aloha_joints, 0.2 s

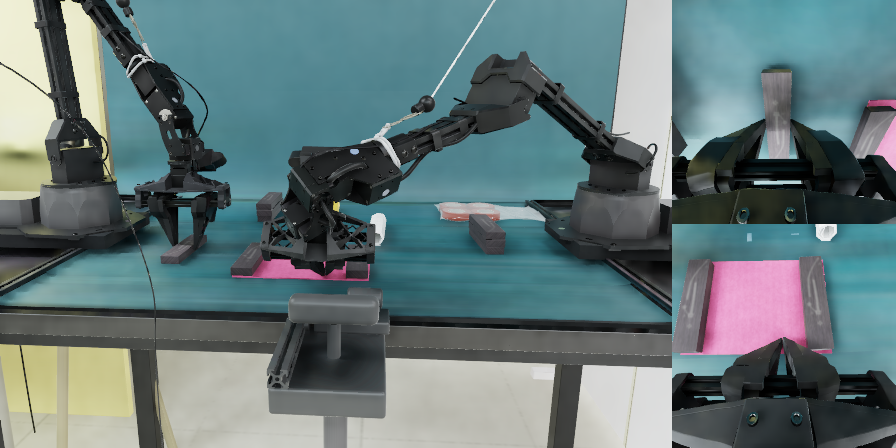R joints 34 61 -44 -37 101 127, -179 9 15, 72 0 -70, -1 -100 -1, 0. L joints -15 -6 58 1 36 -106, -60 256 17, 0 -2 -100, -2 -100 2, 29. Camera -936 -62 265, 97 7 -23, 7 -100 0
[-0.268, -0.109, 1.007, 0.021, 0.630, -1.847, 0.43, 0.598, 1.065, -0.776, -0.653, 1.758, 2.221, 0.00]

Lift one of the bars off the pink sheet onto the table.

[-0.272, -0.103, 1.004, 0.023, 0.636, -1.851, 0.23, 0.599, 1.072, -0.762, -0.646, 1.748, 2.226, 0.00]
